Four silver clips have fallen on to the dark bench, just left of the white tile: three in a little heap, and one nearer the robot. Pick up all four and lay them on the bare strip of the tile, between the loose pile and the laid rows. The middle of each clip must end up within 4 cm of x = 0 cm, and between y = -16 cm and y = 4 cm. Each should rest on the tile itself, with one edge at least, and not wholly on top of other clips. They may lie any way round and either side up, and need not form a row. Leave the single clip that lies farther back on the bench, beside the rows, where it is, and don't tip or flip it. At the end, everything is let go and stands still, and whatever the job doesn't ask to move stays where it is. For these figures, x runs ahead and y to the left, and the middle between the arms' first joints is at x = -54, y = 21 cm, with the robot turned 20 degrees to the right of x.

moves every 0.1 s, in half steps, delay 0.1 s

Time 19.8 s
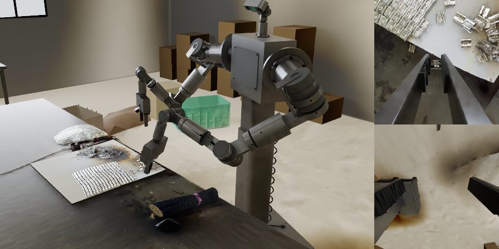C520 R433704815500600501463499593096e480685841 L449713666467594511536502593015e537661614

L452520523503494508500
L468518515
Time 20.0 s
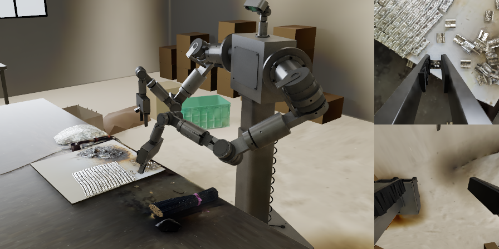C520 R433704815500600501463499593096e480685841 L442715669461591512533501594015e537660617

L486518508
L494510502500500500514
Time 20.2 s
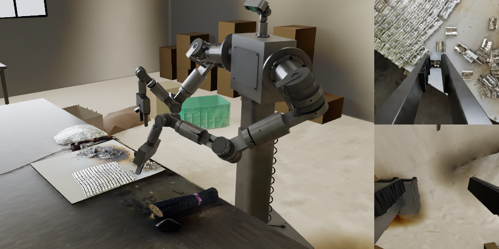C520 R433704815500600501463499593096e480685841 L439717671460591512532501595015e536659619

L500500500500500500506
hold
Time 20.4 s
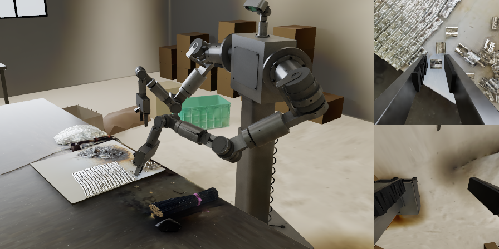C520 R433704815500600501463499593096e480685841 L439717671460591512532501595024e536658619

hold
hold
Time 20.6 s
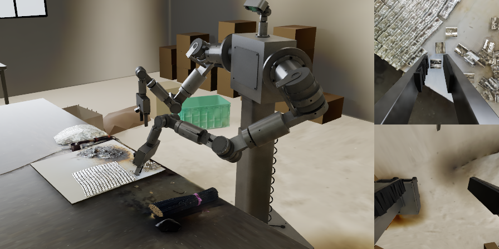C520 R433704815500600501463499593096e480685841 L439717671460591512532501595021e536658619

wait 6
L506490498
L515480496
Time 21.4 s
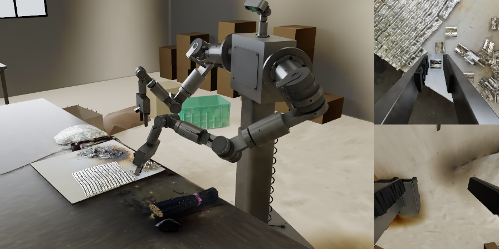C520 R433704815500600501463499593096e480685841 L439717671460591512532501595021e536658619

L537480492505488494500
L556482487509474488500
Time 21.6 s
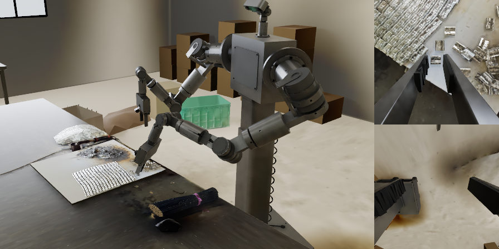C520 R433704815500600501463499593096e480685841 L442714670461591512530500595021e537660618

L554490488513458485500
L551498491515446481500
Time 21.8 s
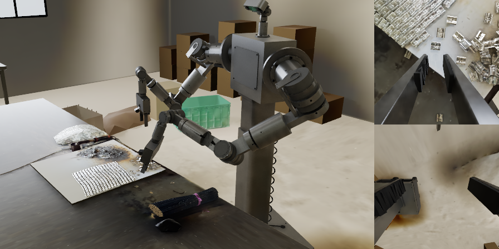C520 R433704815500600501463499593096e480685841 L448713668465593511517495598021e539662617

L545500493512446480500
L542500495512446480500
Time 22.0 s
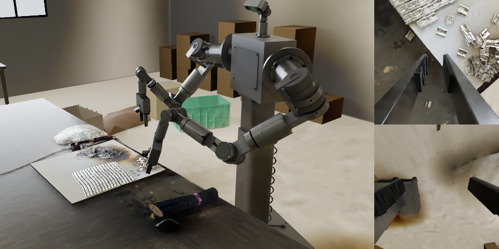C520 R433704815500600501463499593096e480685841 L453713667469595509500490600021e540664618

L542500495511444481500
L539500495509442483500
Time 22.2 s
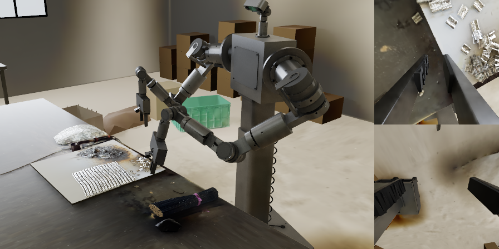C520 R433704815500600501463499593096e480685841 L459713666476597507472486595021e542665621

L539500495508444484500
L541500494505444484500e503500510
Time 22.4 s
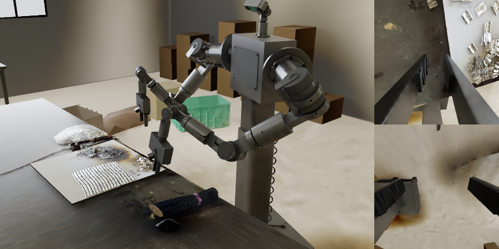C520 R433704815500600501463499593096e480685841 L462713665480598505454486588021e542665623

L541500494504442482500e502498509
L539500492502442483500
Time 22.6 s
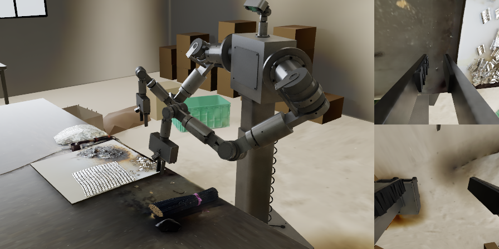C520 R433704815500600501463499593096e480685841 L467713665486599504435488575021e543665625

L545506493500442484500
L549510492499442486500
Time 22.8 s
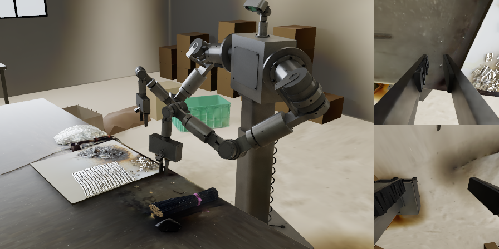C520 R433704815500600501463499593096e480685841 L473713663493600501415494553021e544666627

L542522495500456490500
L533534497499470493500e515518491
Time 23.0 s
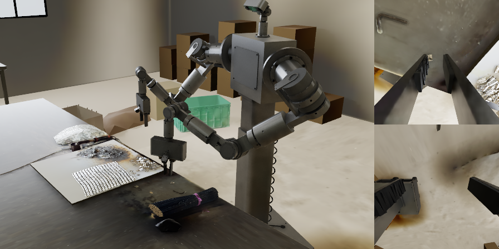C520 R433704815500600501463499593096e480685841 L478714663498600500406498534021e546667629

L519530498499486496500e505510481
L505524496
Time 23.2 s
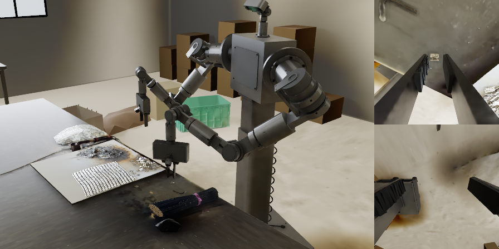C520 R433704815500600501463499593096e480685841 L481718663500600500403501525021e548669628

L502512499
hold
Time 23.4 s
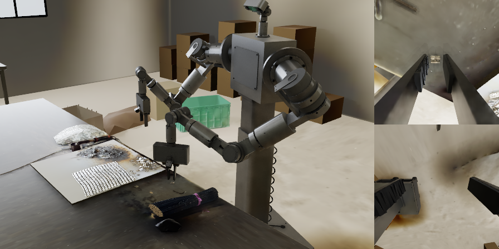C520 R433704815500600501463499593096e480685841 L482720662501600499403501525021e548670627

hold
hold
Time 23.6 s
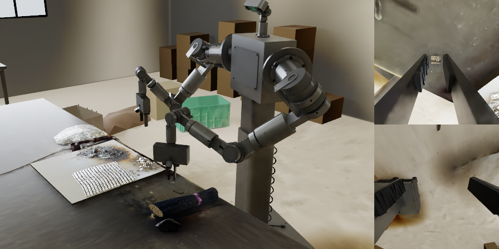C520 R433704815500600501463499593096e480685841 L482720662501600499403501525021e548670627

L500510500
L500518500500504500500
L503520500
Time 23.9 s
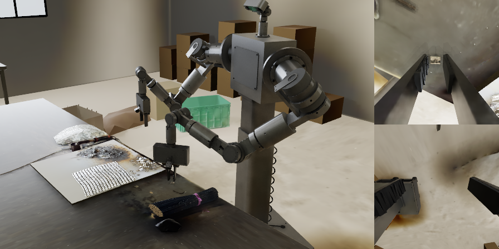C520 R433704815500600501463499593096e480685841 L482721662501600499403501525021e549670627

L503520500
L502516499e496500485
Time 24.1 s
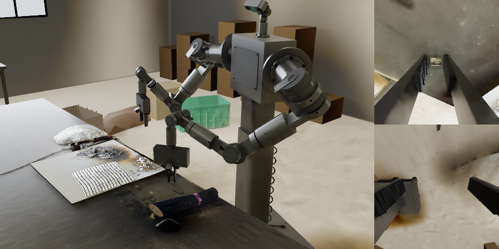C520 R433704815500600501463499593096e480685841 L482723662501600500404501526021e549671627

L500510500e494498482
L499506498
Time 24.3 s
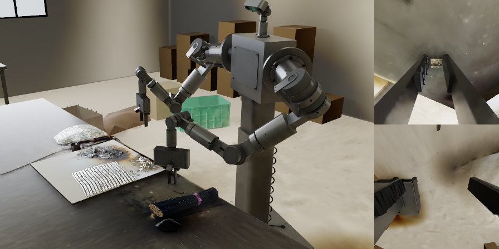C520 R433704815500600501463499593096e480685841 L482725663501600500404501526021e549671626

hold
L500502500500500500495
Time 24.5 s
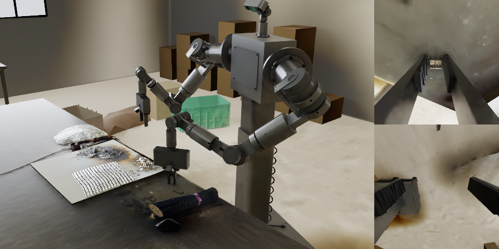C520 R433704815500600501463499593096e480685841 L482726663501600499404501527021e549671625

L500502500500500500495
L502500499500500500493
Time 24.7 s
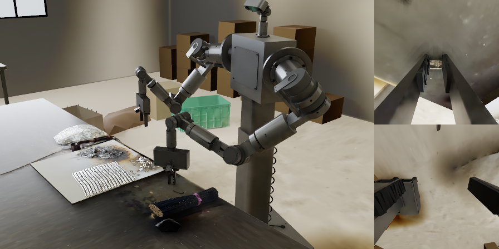C520 R433704815500600501463499593096e480685841 L482726663501600499404501527018e549671625

L502500499500500500493
L500500500500500500494
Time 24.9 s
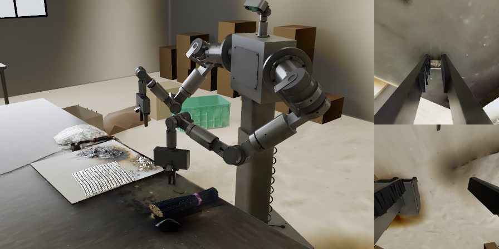C520 R433704815500600501463499593096e480685841 L482726662501600499404501527015e549671625

L500500500500500500495
L500500500500500500495
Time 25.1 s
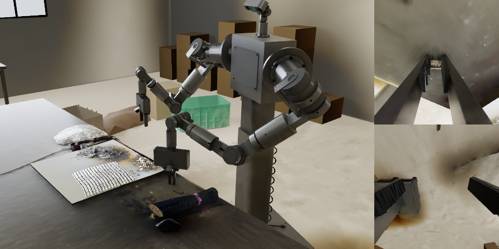C520 R433704815500600501463499593096e480685841 L482726662501600499404501527015e549671625

L500500500500500500507
hold
